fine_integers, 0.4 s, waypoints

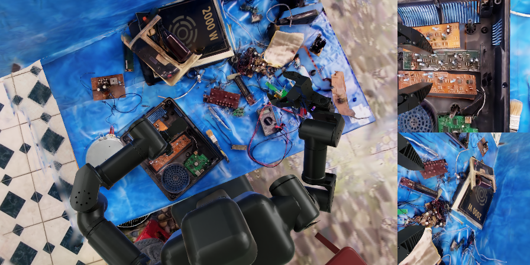R 358 -445 205, 75 30 -59, 37 -93 -1, 94. L 366 47 65, -1 -1 -100, -98 -18 1, 54. Camera 245 -57 1401, 7 -4 -100, -49 -87 0
35831,-44546,20500,-26097,-4970,-13144,9440,36640,4736,6461,24077,-20059,-15,5400

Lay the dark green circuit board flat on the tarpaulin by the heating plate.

35831,-44546,20500,-26097,-4970,-13144,9440,36758,4381,5393,24130,-20052,-31,5312
